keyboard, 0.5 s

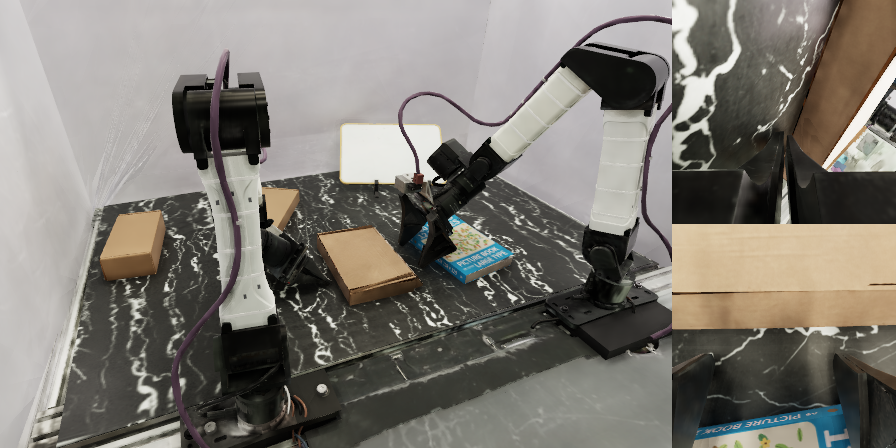R 159 482 719, -76 58 -28, -32 3 95, 87. L -27 494 634, 67 67 32, 53 -73 43, 0. Camera 506, 0 51 86, 100 0 0

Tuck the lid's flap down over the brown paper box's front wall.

L> s1
